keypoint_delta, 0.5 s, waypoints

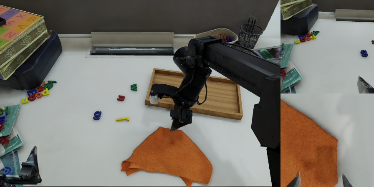R 100 565 407, -29 93 -21, 18 27 95, 48. L -294 494 270, 2 21 98, 100 -3 -2, 88. Camera 619, 0 73 68, 100 0 0

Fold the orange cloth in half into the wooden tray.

R500543503498497493500501501
